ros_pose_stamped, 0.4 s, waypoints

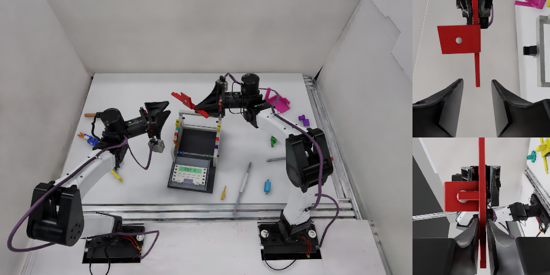R 359 6 282, 6 100 -7, -11 -7 -99, 8. L 360 113 277, 39 -92 -2, -13 -4 -99, 39. Camera -170 -14 946, 53 -1 -85, -1 -100 0
right_pose: {position: {x: 0.3588, y: 0.0056, z: 0.2822}, orientation: {x: -0.731, y: 0.061, z: 0.015, w: 0.680}}
right_gripper: {position: 0.0079}
left_pose: {position: {x: 0.3597, y: 0.1127, z: 0.2773}, orientation: {x: -0.188, y: 0.688, z: -0.695, w: 0.094}}
left_gripper: {position: 0.0391}

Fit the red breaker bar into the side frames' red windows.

right_pose: {position: {x: 0.3464, y: 0.0142, z: 0.2798}, orientation: {x: -0.719, y: 0.034, z: 0.068, w: 0.691}}
right_gripper: {position: 0.0000}
left_pose: {position: {x: 0.3597, y: 0.1127, z: 0.2773}, orientation: {x: -0.188, y: 0.688, z: -0.694, w: 0.093}}
left_gripper: {position: 0.0381}
